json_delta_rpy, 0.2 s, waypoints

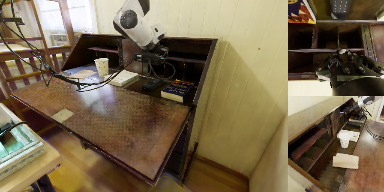R 724 -330 153, 86 2 -51, -2 100 0, 44. Camera -11 -696 307, 74 49 -46, 55 -83 0

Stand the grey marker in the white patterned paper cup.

{"arm": {"position": {"x": 1.9, "y": -1.2, "z": -1.9}, "rotation": {"roll": 0.1, "pitch": 0.1, "yaw": -0.1}, "grip": 0.50}}
